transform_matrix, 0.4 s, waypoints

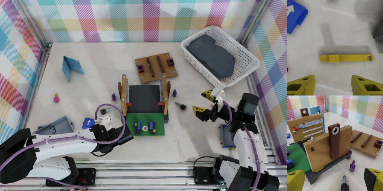R 259 -227 190, 59 78 -21, 80 -60 1, 69. L 163 156 60, 49 12 -86, 26 -97 1, 42. Camera -159 -6 967, 50 1 -87, -1 -100 -1
right matrix: 0.118 0.800 0.588 0.259 0.180 -0.600 0.780 -0.227 0.977 0.014 -0.214 0.190; gripper: 0.069
left matrix: 0.831 0.258 0.492 0.163 0.230 -0.966 0.119 0.156 0.506 0.014 -0.863 0.060; gripper: 0.042

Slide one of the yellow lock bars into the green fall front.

right matrix: 0.117 0.801 0.588 0.259 0.180 -0.599 0.780 -0.227 0.977 0.014 -0.214 0.190
left matrix: 0.830 0.262 0.493 0.187 0.227 -0.965 0.130 0.165 0.509 0.004 -0.861 0.023
